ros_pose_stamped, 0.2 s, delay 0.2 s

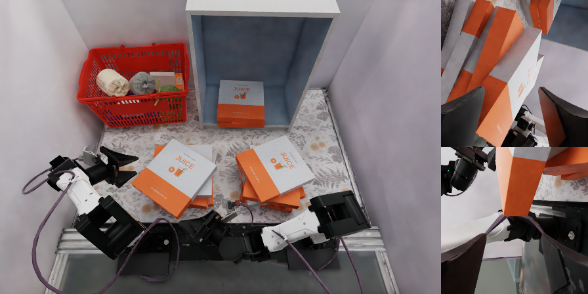R 24 128 170, 66 73 -15, 4 -24 -97, 68. L 226 328 198, 68 -56 -46, 36 -29 89, 69. Camera -168 29 962, 52 -1 -86, -3 -100 0
right_pose: {position: {x: 0.0243, y: 0.1279, z: 0.1699}, orientation: {x: -0.731, y: 0.203, z: -0.293, w: 0.582}}
right_gripper: {position: 0.0683}
left_pose: {position: {x: 0.2255, y: 0.3281, z: 0.1985}, orientation: {x: 0.772, y: 0.369, z: 0.218, w: 0.470}}
left_gripper: {position: 0.0688}

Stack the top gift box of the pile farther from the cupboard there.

right_pose: {position: {x: 0.0207, y: 0.1472, z: 0.1732}, orientation: {x: -0.683, y: 0.300, z: -0.299, w: 0.595}}
right_gripper: {position: 0.0680}
left_pose: {position: {x: 0.2150, y: 0.3447, z: 0.1798}, orientation: {x: 0.707, y: 0.384, z: 0.306, w: 0.509}}
left_gripper: {position: 0.0679}
